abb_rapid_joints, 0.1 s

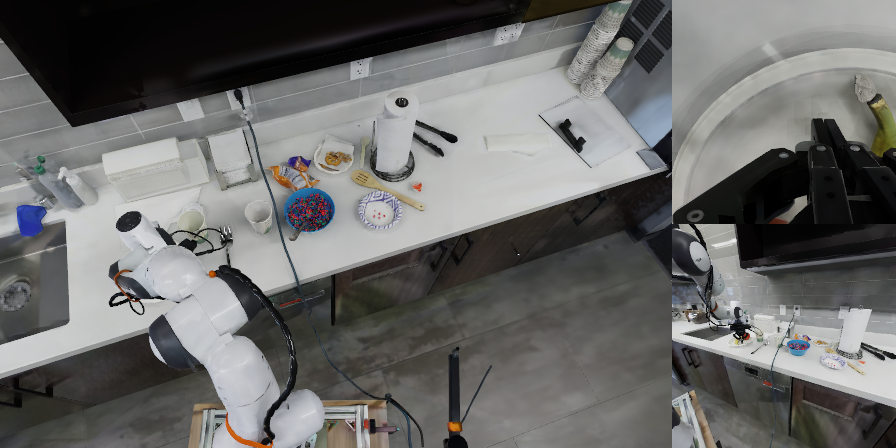R joints 23 25 16 -112 -9 136 -19, 476 380 25, -3 -1 -100, -89 46 2, 4. Camera -52 -147 1360, 47 -1 -88, -1 -100 0
MoveAbsJ [22.9,25.0,16.2,-112.4,-9.4,135.6,-18.8], vmax, fine, tool0;
g_MoveTo 4.2;

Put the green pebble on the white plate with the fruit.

MoveAbsJ [23.7,25.1,15.4,-112.4,-9.9,137.3,-18.9], vmax, fine, tool0;
g_MoveTo 0.0;
